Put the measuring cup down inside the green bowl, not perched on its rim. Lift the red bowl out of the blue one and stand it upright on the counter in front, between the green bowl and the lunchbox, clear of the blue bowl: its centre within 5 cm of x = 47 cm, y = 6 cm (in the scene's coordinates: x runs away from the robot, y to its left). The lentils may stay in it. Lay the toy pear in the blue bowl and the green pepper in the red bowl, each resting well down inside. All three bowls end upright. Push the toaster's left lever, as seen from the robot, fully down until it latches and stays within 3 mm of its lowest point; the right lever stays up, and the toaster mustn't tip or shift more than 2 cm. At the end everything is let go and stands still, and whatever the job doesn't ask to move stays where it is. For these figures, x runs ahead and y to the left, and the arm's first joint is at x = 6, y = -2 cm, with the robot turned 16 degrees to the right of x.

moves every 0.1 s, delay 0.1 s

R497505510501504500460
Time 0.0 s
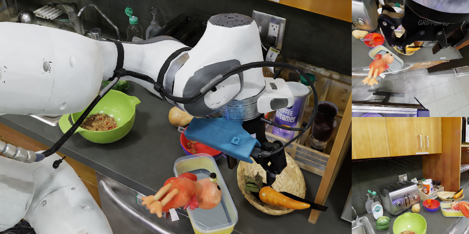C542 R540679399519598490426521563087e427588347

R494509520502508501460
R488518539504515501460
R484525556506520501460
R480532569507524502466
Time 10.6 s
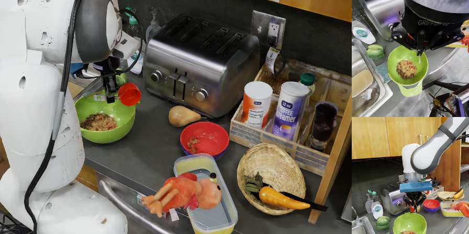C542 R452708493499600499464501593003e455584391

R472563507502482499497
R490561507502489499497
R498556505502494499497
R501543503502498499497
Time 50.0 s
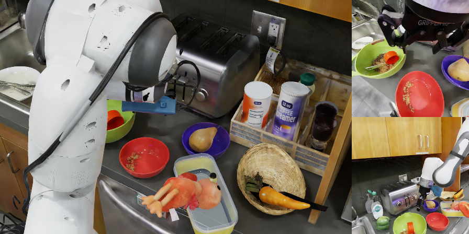C542 R480721497497596527400497503087e476587391

R443497568494478496500
R444502571494478497500
R448507577493478498500
R451511581493478499500
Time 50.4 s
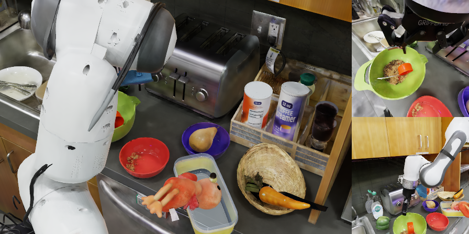C542 R461716516500597524402506479087e475592403

R464517583492479500500
R476523583492479500500
R494527570493482500500
R506529556494486501500
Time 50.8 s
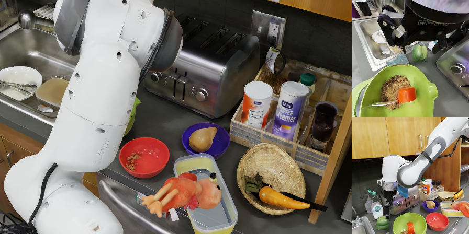C542 R449715537500598520409508460086e478604419

R509526536495490501500
R507520521496494501500
R503515510496496500500
R500511504496497500500
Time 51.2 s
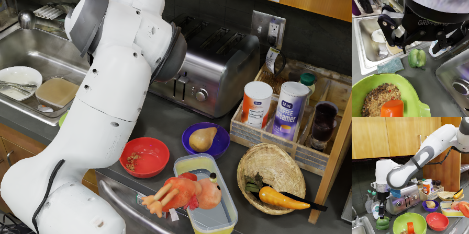C542 R450720548497598518412506453086e481614428

R499509502496497499500
R499509501497497500500
R500509501497498500500
R500508501
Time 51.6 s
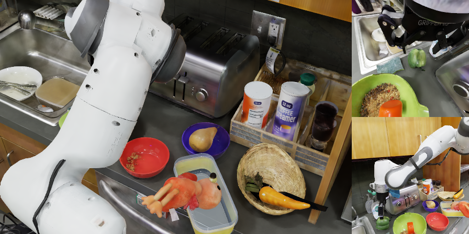C542 R450721549498599516413506451086e480616430

R501505501
R500501500
hold
R499498499
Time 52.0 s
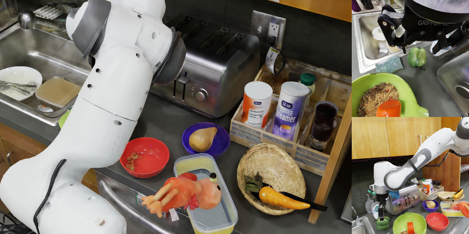C542 R451723549497599515414505450086e480618431

R499498498
R499498498
R499498498
R499498498
R499498498
R499498498
R500498498
R500506501500499500500
R500513504
R500521505500497499500
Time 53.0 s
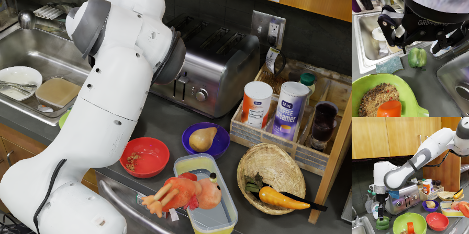C542 R450723549497599515414505450086e480618431

R499528507501496500500
R498532509501496500500
R498533512502497500500
R499533515503497500500
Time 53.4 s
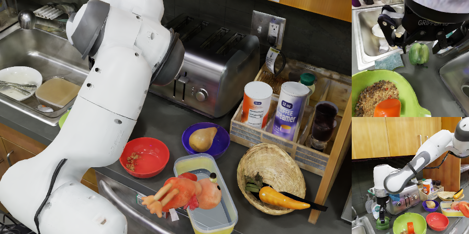C542 R450729548498599512415504448086e480620433

R499533516504498500500
R499529514504498500500
R500527512504499500500
R500519511504499500500
